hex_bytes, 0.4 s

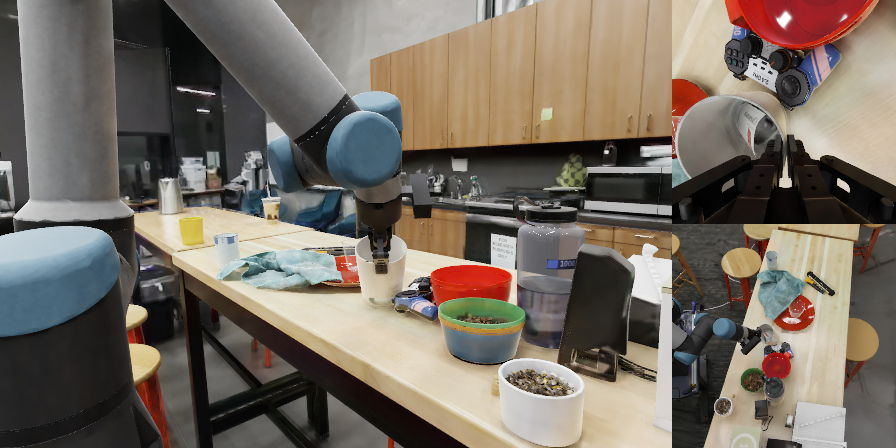R 72 186 714, 5 88 47, -9 47 -88, 4. Camera 291, -1 15 99, 100 5 0

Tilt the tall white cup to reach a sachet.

7FD7048135DE7F9803FFB
